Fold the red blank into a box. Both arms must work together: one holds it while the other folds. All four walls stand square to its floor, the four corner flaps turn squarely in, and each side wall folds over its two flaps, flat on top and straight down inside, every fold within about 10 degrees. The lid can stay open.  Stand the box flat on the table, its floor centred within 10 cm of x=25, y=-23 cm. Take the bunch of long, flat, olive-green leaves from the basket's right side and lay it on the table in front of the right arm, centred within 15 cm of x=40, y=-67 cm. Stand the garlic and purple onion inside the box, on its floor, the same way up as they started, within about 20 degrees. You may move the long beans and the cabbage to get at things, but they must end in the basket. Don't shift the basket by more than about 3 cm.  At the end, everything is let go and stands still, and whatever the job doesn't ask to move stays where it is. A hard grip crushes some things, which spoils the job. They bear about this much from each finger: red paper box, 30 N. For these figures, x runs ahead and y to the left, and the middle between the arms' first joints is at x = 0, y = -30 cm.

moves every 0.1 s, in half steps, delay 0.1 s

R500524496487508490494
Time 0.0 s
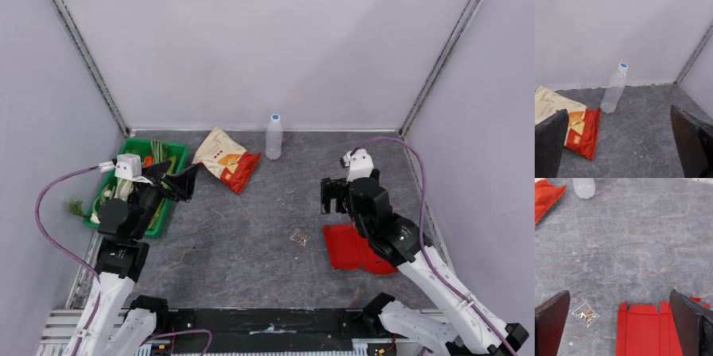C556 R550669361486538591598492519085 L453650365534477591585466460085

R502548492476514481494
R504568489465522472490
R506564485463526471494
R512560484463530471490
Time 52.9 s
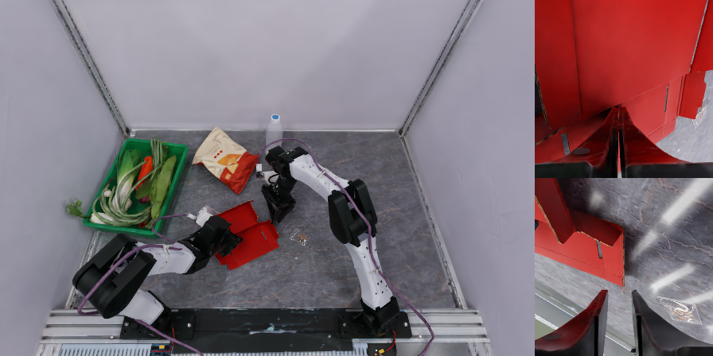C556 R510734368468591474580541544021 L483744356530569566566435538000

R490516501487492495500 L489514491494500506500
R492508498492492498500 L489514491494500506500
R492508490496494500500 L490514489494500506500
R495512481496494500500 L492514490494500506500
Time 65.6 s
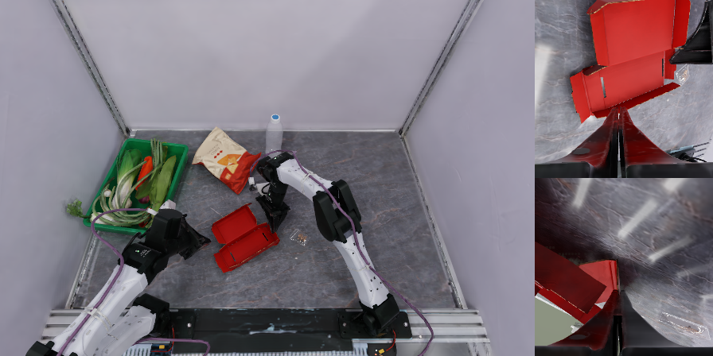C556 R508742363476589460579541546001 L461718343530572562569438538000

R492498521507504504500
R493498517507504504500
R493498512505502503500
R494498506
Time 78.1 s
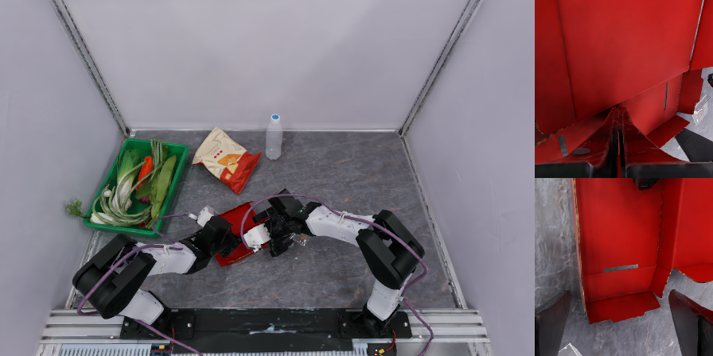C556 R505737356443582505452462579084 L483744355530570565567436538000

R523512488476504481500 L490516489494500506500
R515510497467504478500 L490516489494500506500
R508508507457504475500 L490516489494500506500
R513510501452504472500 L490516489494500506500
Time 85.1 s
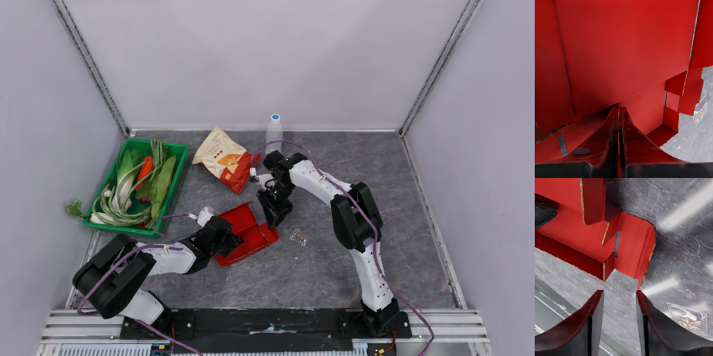C556 R508732364461589477571545554028 L483744355530570565567436538000

R520510521495518488500 L490516489494500506500
R516510516499510490500 L490516489494500506500
R516510516501506491500 L490516489494500506500
R514510515501504491500 L490516489494500506500
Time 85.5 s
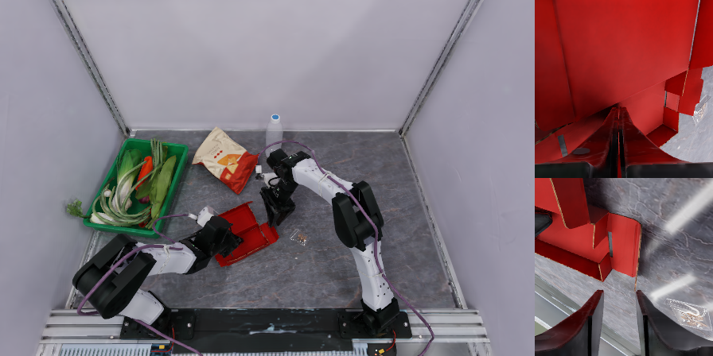C556 R509732365461589477576545546028 L483744355530570565567436538000

R514510515501502491500 L490516489494500506500
R513508513501502494500 L490516489494500506500
R511506509 L490516489494500506500
R509500505 L490516489494500506500
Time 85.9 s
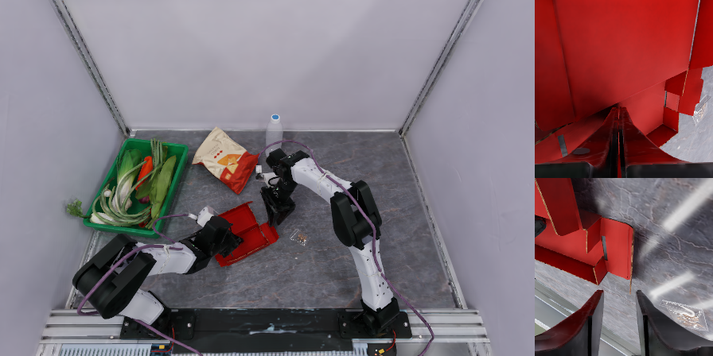C556 R510734367463590478578543546028 L483744355530570565567436538000

R504500500 L490516489494500506500
L490516489494500506500
L490516489494500506500
L490516489494500506500
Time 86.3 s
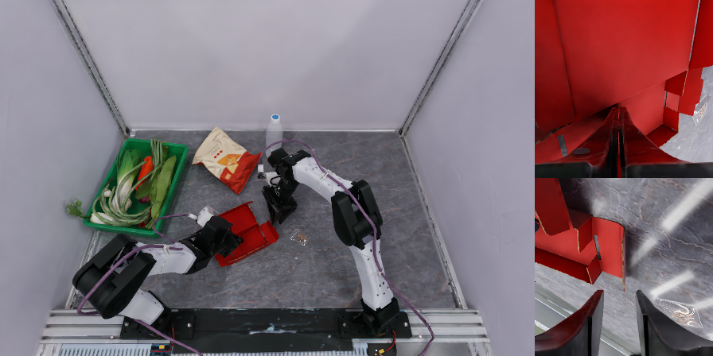C556 R511734367464591478579542545028 L483744355530570565567436538000

L490516489494500506500
R495508501502502501500 L490516489494500506500
R492518505505504503500 L490516489494500506500
R491528499 L490516489494500506500
R489532496502502501500 L490516489494500506500
R486526496 L490516489494500506500
R484518500 L490516489494500506500
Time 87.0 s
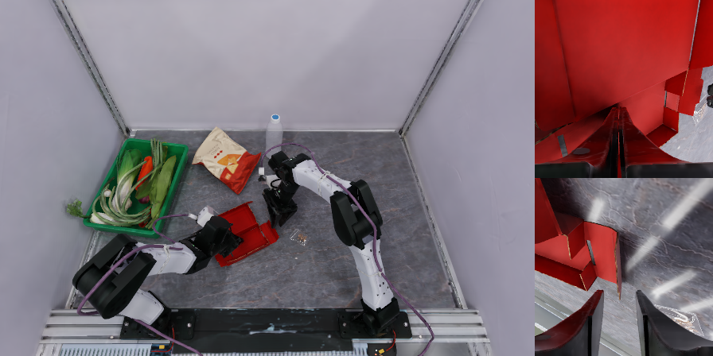C556 R511737367464591478580542544028 L483744355530570565567436538000

R485524494 L490516489494500506500
R487528487500498500500 L490516489494500506500
R489530484499498497500 L490516489494500506500
R488526486 L490516489494500506500
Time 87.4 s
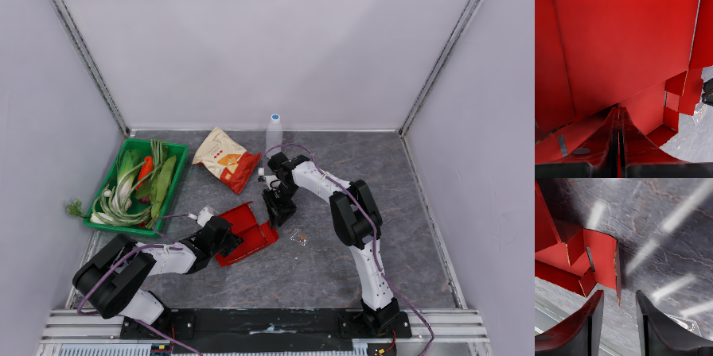C556 R510738367464591479579542544028 L483744355530570565567436538000

R489524487 L490516489494500506500
R492520490 L490516489494500506500
R493516491 L490516489494500506500
R492514493 L490516489494500506500
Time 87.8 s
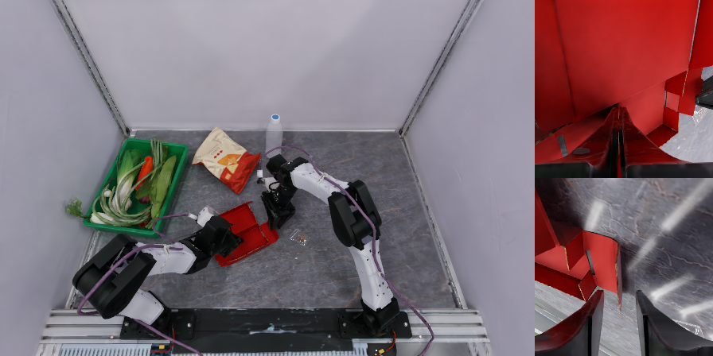C556 R510739366464591479580541544028 L483744355530570565567436538000

R492514493 L490516489494500506500
R492512493 L490516489494500506500
R496510495 L490516489494500506500
R497506498 L490516489494500506500
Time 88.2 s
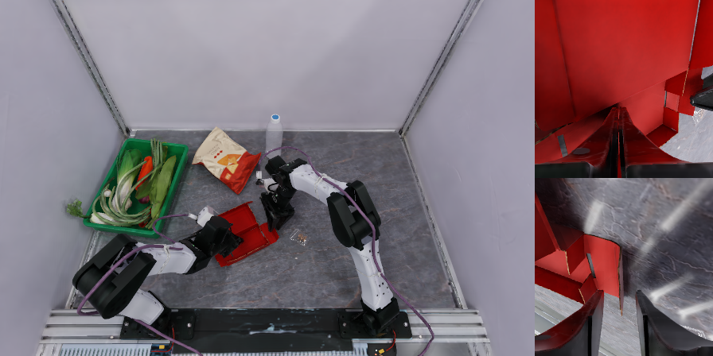C556 R509741365464591479579541545028 L483744355530570565567436538000

R500504500 L490516489494500506500
L490516489494500506500
L490516489494500506500
L490516489494500506500
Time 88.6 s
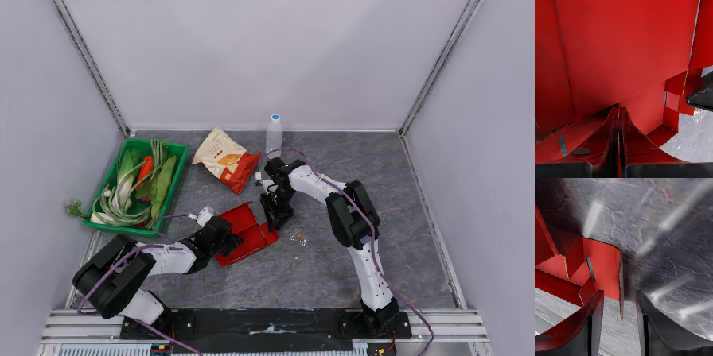C556 R509741365465591479579541545028 L483744355530570565567436538000

L490516489494500506500
R511502502500502493472 L490516489494500506500
R522506502500506484472 L490516489494500506500
R519498500504506477483 L490516489494500506500
R512486495508506470500 L491516488494500506500
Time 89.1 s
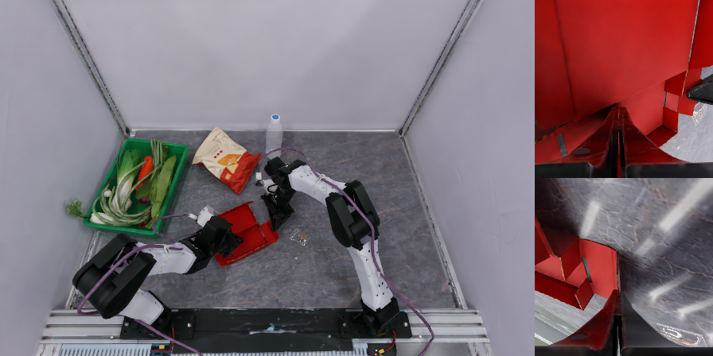C556 R509742365466592480580539545001 L483744355530570565567436538000

R506480497512506463500 L491516488494502506500
R505474496514506460500 L491516488494502506500
R502468492516506461500 L491516488494500506500
R499468490515506463500 L491516488494500506500
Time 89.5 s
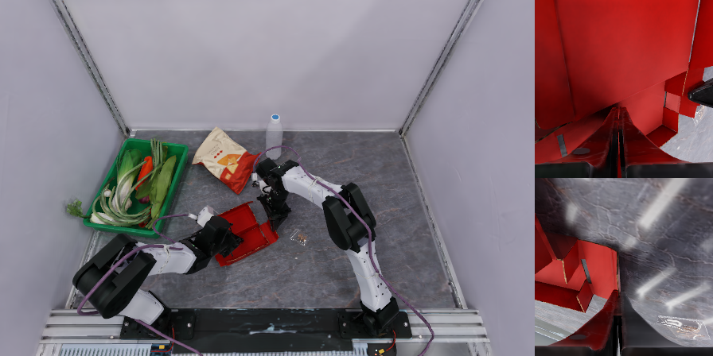C556 R509740365480597487585524548001 L483744355530570565567436538000

R494472490514506464500 L491516488494500506500
R491474488514506464500 L490516489494502506500
R489478487514506464500 L490516489494502506500
R489480484514506464500 L491514488494502506500
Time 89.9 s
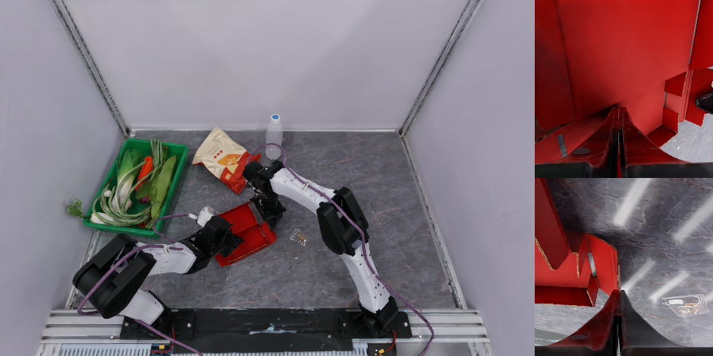C556 R507737364497600496587505549001 L484744355530570565567436538000

R484486484511504474500 L491514488494502506500
R483490485505502484500 L492516486494502506500
R482496487502502492500 L491516488494502506500
R479498488 L491516488494502506500
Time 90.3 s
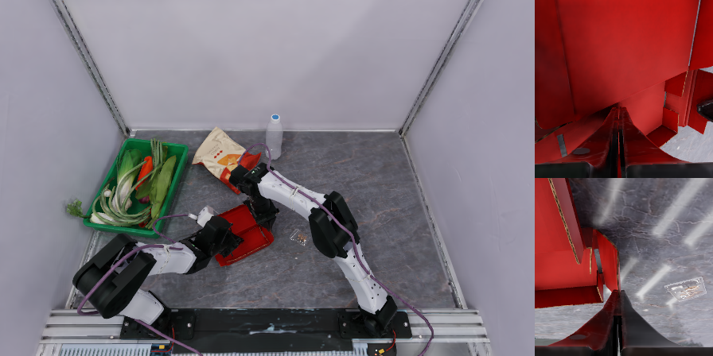C556 R505735363509600503587490549001 L484744355530570565567436538000

R477500488501500498500 L491516488494502506500
R472502488501498498500 L491516488494502506500
R474502489 L491516488494502506500
R477504491 L490514489494500506500
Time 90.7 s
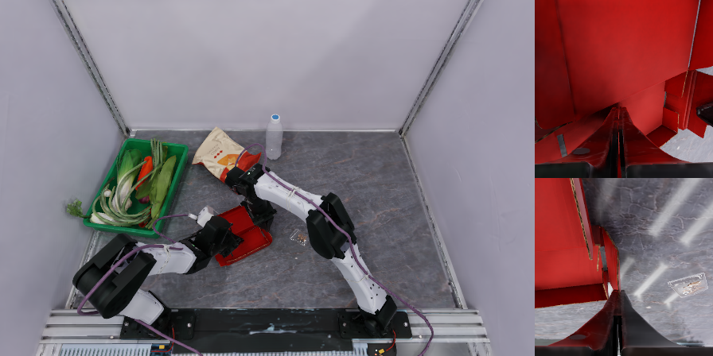C556 R503735362512599504587488548001 L484744355530570565567436538000

R486502496 L491516488494502506500
R489498498 L491516488494502506500
R489498498 L491516488494502506500
R489498498 L491516488494502506500
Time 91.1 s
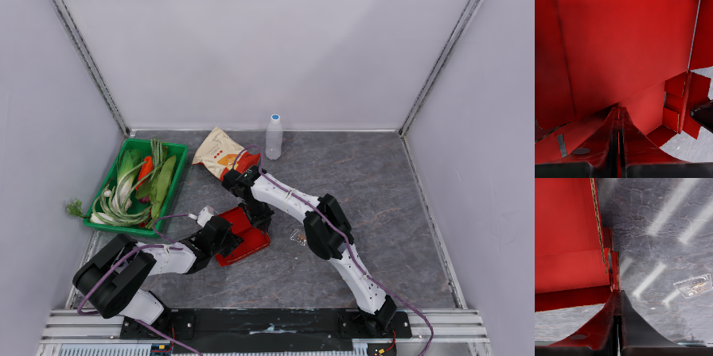C556 R502735361513599504586487549001 L484744355530570565567436538000

R489498498 L491516488494502506500
R489498498 L491516488494502506500
R489498498 L491516488494502506500
R489498498 L491516488494502506500
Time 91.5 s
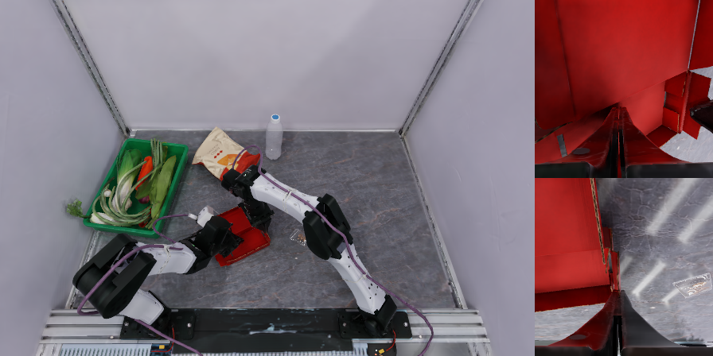C556 R502735361513599504586486549001 L484744355530570565567436538000

R490498497 L491516488494502506500
R492498498 L491516488494502506500
R491498499 L491516488494502506500
R491498499 L491516488494502506500
R491498499 L491516488494502506500
R492498498 L491514488494502506500
R492498498 L491514488494502506500
R492498498 L491516488494502506500
R492498498 L491516488494502506500
R494498499 L491516488494502506500
R494498499 L491516488494502506500
R498496487494498503518 L491516488494502506500
R503494479487498502518 L491516488494502506500
R500468488491498507523 L491516488494502506500
R514440511499502506509 L491514488494502506500
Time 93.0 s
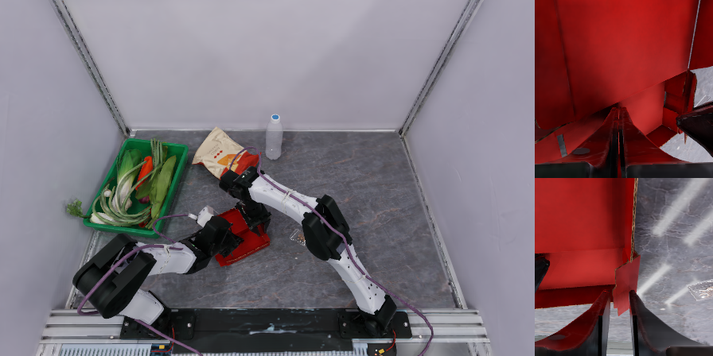C556 R498736358507600500586493551018 L484744355530570565567436538000

R534442529504506498506 L491516488494502506500
R549452531506506490500 L491516488494502506500
R551470528504498489500 L491516488494502506500
R549482527503492490500 L491516488494502506500
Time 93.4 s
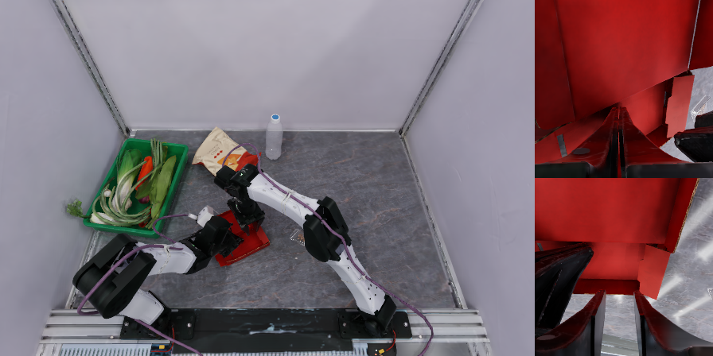C556 R491731359497600500586502552025 L484744355530570565567436538000

R567482532503496490509 L491516488494502506500
R583482537503502488509 L491516488494502506500
R595484540502508485507 L491516488494502506500
R600482538503510483500 L491516488494502506500
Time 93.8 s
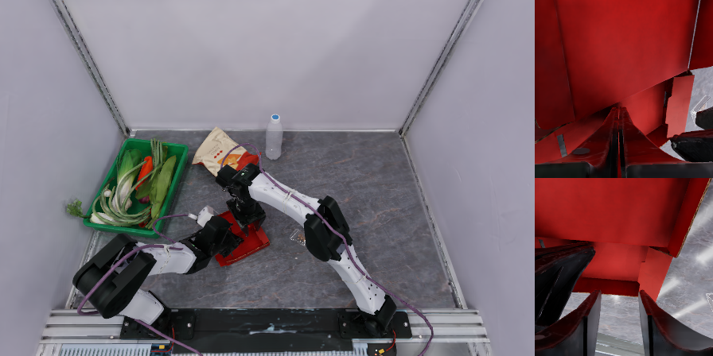C556 R492732359494600498583506555033 L484744355530570565567436538000

R595480533504508481500 L491516488494502506500
R587480526504508481500 L491516488494502506500
R582482523504506481500 L491514488494502506500
R581484520502506480500 L491516488494502506500
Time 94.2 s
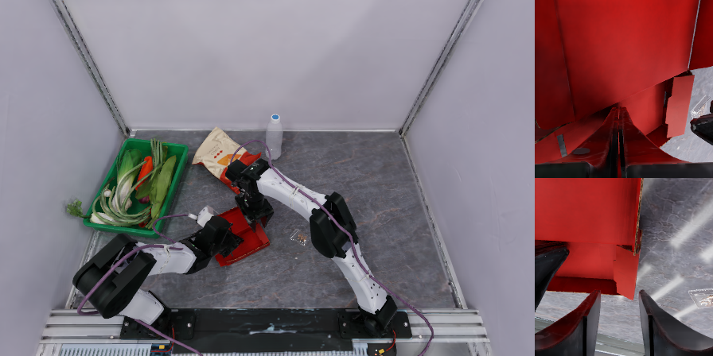C556 R497731362494600498585506552033 L484744355530570565567436538000

R585484522502508480500 L491516488494502506500
R585482522501508482500 L491516488494502506500
R580482522502508480500 L491516488494502506500
R575480519504506481500 L491516488494502506500
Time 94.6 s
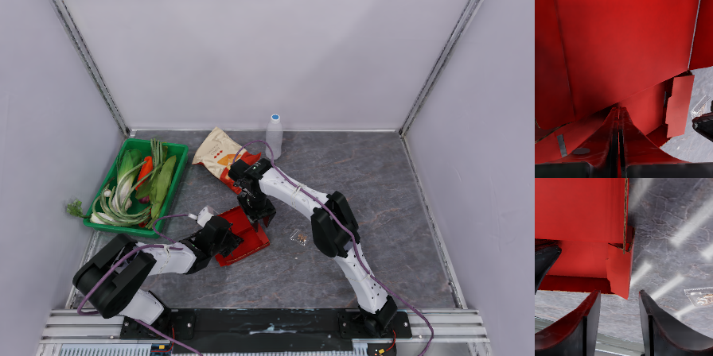C556 R499732362494600497586506551033 L484744355530570565567436538000

R567480516504504481500 L491516488494502506500
R566480514504504481500 L491516488494502506500
R566480514504504481500 L491516488494502506500
R566480514504504481500 L491516488494502506500
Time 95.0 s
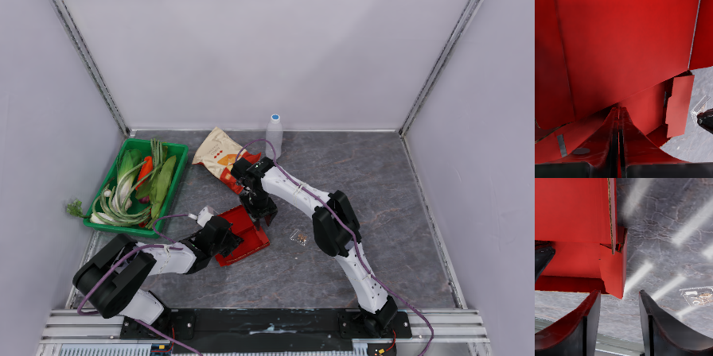C556 R500732363494600497586507551033 L484744355530570565567436538000

R561482511503504483500 L491516488494502506500
R550488509503504483500 L491516488494502506500
R537498504500502484500 L491516488494502506500
R521504496500500488500 L491516488494502506500
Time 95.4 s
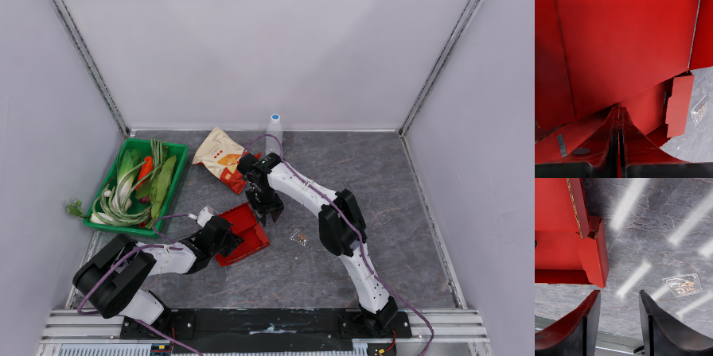C556 R506728366497600499587503549033 L484744355530570565567436538000

R508506495500498493500 L491514488494502506500
R499508495 L491516488494502506500
R495506497 L491516488494502506500
R493506496 L491516488494502506500
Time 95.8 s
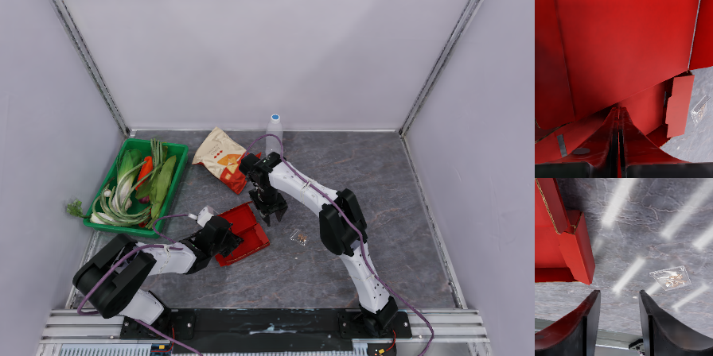C556 R509729366502600499587499549033 L484744355530570565567436538000

R493504496 L491516488494502506500
R494504499 L491516488494502506500
R496504500 L491516488494502506500
R497504501 L491516488494502506500
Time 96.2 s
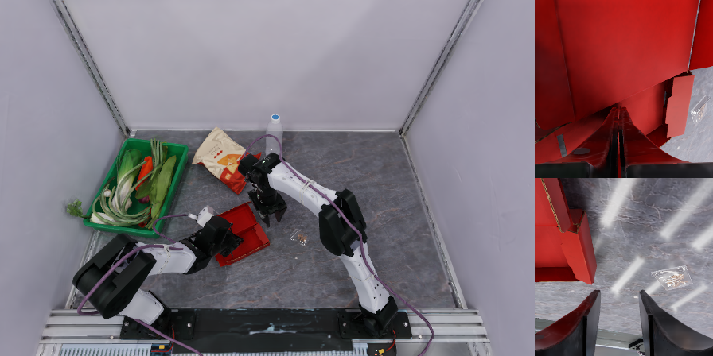C556 R508729365502600499587499550033 L484744355530570565566436538000

R497504501 L491516488494502506500
R497504501 L491516488494502506500
R497504501 L491514488494502506500
R497504501 L491514488494502506500
R498504499 L491516488494502506500
R498504499 L491516488494502506500
L491516488494502506500
L491516488494502506500
L491516488494502506500
L491516488494502506500
L491516488494502506500
L491516488494502506500
R493514500499500502500 L491516488494502506500
R483524501501500503500 L491516488494502506500
R481532496 L491516488494502506500
R483536490500498500500 L491516488494502506500
R485526494 L491516488494502506500
R485514503502502504500 L491516488494502506500
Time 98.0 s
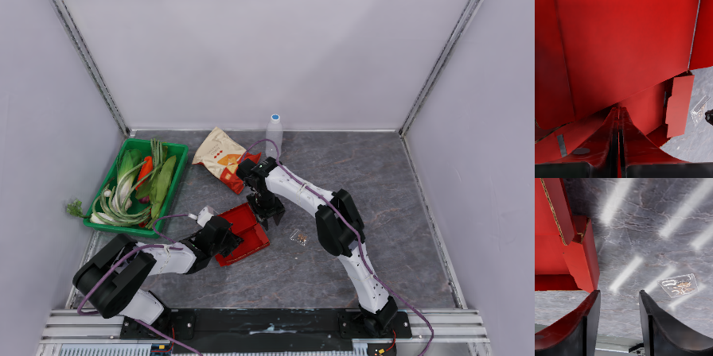C556 R507733364503600498586498551033 L484744355530570565566436538000

R485512505502504504500 L491516488494502506500
R486512504502504504500 L491516488494502506500
R487516499 L491516488494502506500
R484518495 L491516488494502506500
